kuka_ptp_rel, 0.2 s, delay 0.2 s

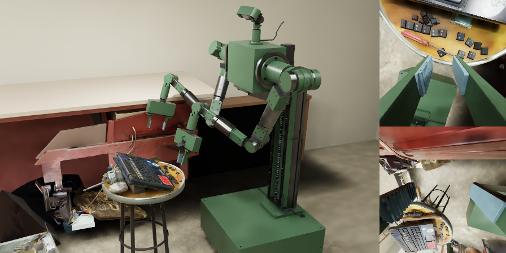R joints 115 -106 -57 -119 -20 117 47, 394 -398 128, 28 1 -96, -96 -3 -28, 86. L joints -91 -121 153 -84 33 106 -73, 362 -41 60, 31 7 -95, 31 -95 3, 32. Camera 938 1681 909, -32 -88 -34, -94 34 0

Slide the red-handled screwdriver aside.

L: PTP_REL {A1 -3.22, A2 0.01, A3 -0.24, A4 5.02, A5 -3.18, A6 -1.08, A7 -10.23}
L: GRIP(29.6)
